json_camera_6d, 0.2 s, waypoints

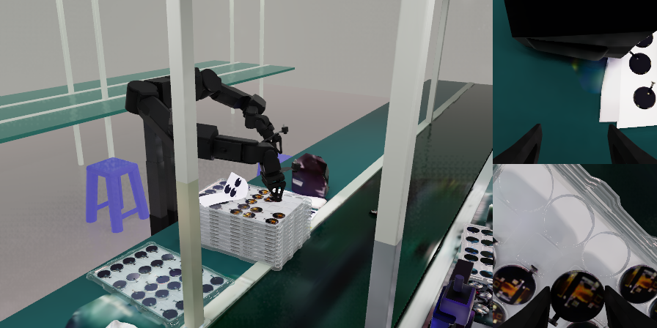R 109 115 1605, 21 91 35, 22 30 -93, 44. L 153 -52 2165, 47 88 9, -40 31 -86, 56. Camera 861, 0 -94 -34
{"right": {"position": [0.109, 0.115, 1.605], "rotation": [0.952, -0.274, 0.134, 0.217, 0.301, -0.928], "gripper": 0.044}, "left": {"position": [0.153, -0.052, 2.165], "rotation": [0.787, -0.364, -0.498, -0.404, 0.306, -0.862], "gripper": 0.056}}

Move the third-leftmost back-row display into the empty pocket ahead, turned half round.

{"right": {"position": [0.090, 0.105, 1.610], "rotation": [0.930, -0.296, 0.218, 0.302, 0.277, -0.912], "gripper": 0.038}, "left": {"position": [0.153, -0.051, 2.165], "rotation": [0.787, -0.364, -0.498, -0.404, 0.306, -0.862], "gripper": 0.057}}
